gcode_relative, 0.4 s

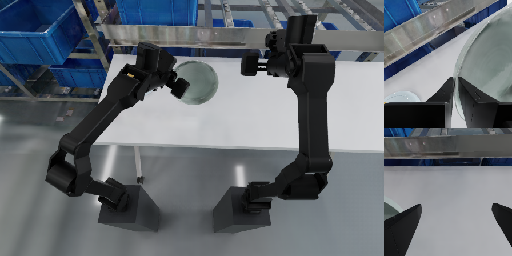R 355 -245 279, 76 3 -65, 3 -100 -1, 86. L 395 52 196, 77 -38 -51, -55 -81 -22, 4. Camera -132 -14 718, 50 -1 -87, 1 -100 2

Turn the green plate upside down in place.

T2 G91 G1 X31.8 Y-14.9 Z-1.5 A29.8 B-21.9 C-20.6 S0.0
